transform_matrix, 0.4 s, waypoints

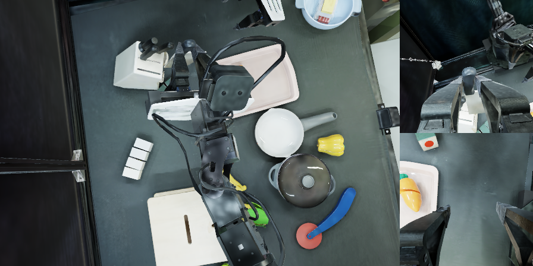R 32 -278 106, 61 8 -79, 20 -98 6, 60. L 145 -134 307, 4 -98 -22, -94 4 -33, 14. Camera 152 42 776, -2 -10 -99, -99 15 0
right matrix: 0.766 0.197 0.611 0.032 0.190 -0.979 0.078 -0.278 0.614 0.056 -0.788 0.106; gripper: 0.060
left matrix: -0.329 -0.944 0.038 0.145 -0.218 0.037 -0.975 -0.134 0.919 -0.329 -0.218 0.307; gripper: 0.014

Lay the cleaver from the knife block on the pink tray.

right matrix: 0.767 0.196 0.611 0.032 0.189 -0.979 0.077 -0.278 0.613 0.057 -0.788 0.106
left matrix: 0.113 -0.966 0.233 0.112 -0.346 -0.258 -0.902 -0.116 0.932 0.021 -0.363 0.269; gripper: 0.000
